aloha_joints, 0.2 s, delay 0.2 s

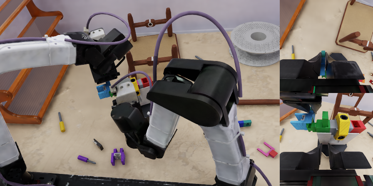R joints 67 106 30 59 44 9, 256 15 70, 91 37 -21, 38 -92 3, 22. L joints -47 102 79 -47 -46 -62, 335 94 132, 68 32 -66, 42 -91 -2, 14. Camera -250 -196 701, 65 21 -73, 14 -98 -16
[-0.821, 1.784, 1.381, -0.814, -0.807, -1.085, 0.15, 1.176, 1.842, 0.530, 1.038, 0.768, 0.157, 0.24]

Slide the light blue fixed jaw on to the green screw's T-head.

[-0.829, 1.785, 1.381, -0.826, -0.805, -1.114, 0.00, 1.171, 1.841, 0.531, 1.051, 0.764, 0.155, 0.23]
